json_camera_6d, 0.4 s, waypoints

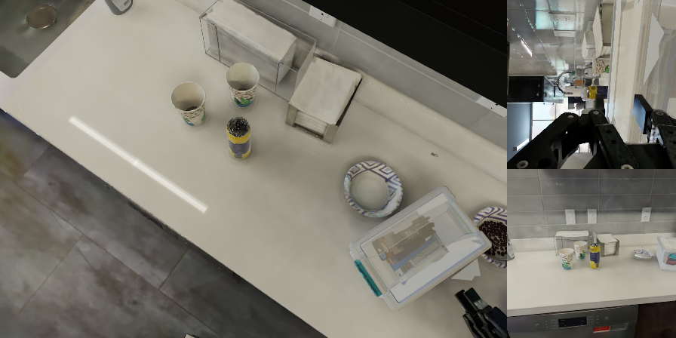R 427 255 753, -49 -79 36, 4 39 92, 35. Camera 959, 1 -33 -94
{"arm": {"position": [0.427, 0.255, 0.753], "rotation": [0.869, -0.467, 0.164, 0.036, 0.391, 0.920], "gripper": 0.035}}

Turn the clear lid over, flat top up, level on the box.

{"arm": {"position": [0.433, 0.254, 0.731], "rotation": [0.862, -0.476, 0.174, 0.035, 0.398, 0.917], "gripper": 0.088}}
